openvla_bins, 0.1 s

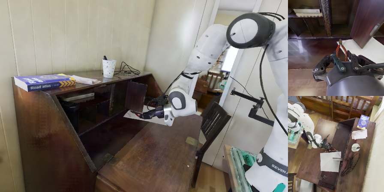R -8 128 922, -85 21 48, 44 -21 87, 49. Camera 461, 17 -93 -32

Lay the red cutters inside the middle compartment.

121 126 132 128 128 128 25
